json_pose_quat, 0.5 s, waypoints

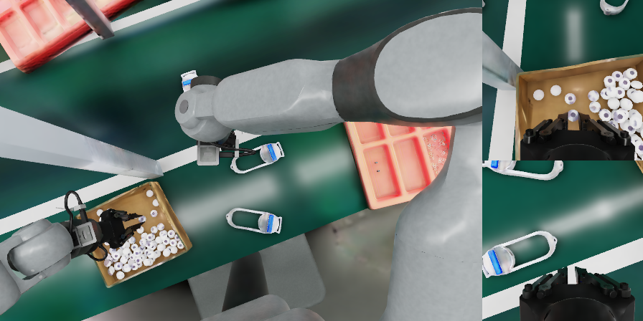R 412 -83 59, -6 2 -100, 34 94 0, 14. L 312 183 40, 0 -34 -94, -100 0 0, 17. Camera 280 -111 871, 10 -2 -99, -35 -94 -2
{"right": {"position": [0.412, -0.083, 0.059], "rotation": [0.030, -0.171, -0.985, -0.004], "gripper": 0.014}, "left": {"position": [0.312, 0.183, 0.040], "rotation": [0.123, 0.697, -0.696, 0.124], "gripper": 0.017}}

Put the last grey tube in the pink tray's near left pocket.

{"right": {"position": [0.506, -0.073, 0.058], "rotation": [0.004, -0.451, -0.892, -0.001], "gripper": 0.013}, "left": {"position": [0.314, 0.182, 0.050], "rotation": [0.124, 0.697, -0.696, 0.123], "gripper": 0.029}}
